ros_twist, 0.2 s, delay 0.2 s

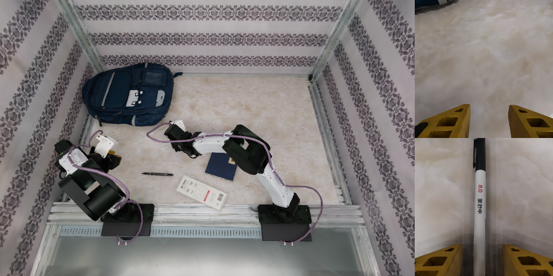R 333 123 13, 59 28 -76, 45 -90 1, 30. L 214 373 85, 56 -36 -74, -54 -84 0, 29. Camera -193 -9 954, 49 1 -87, 1 -100 0

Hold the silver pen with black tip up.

right_twist: {linear: {x: 0.000, y: 0.000, z: 0.000}, angular: {x: 0.00, y: 0.00, z: 0.00}}
right_gripper: {position: 0.031}
left_twist: {linear: {x: 0.001, y: 0.002, z: 0.000}, angular: {x: 0.01, y: -0.01, z: 0.00}}
left_gripper: {position: 0.029}
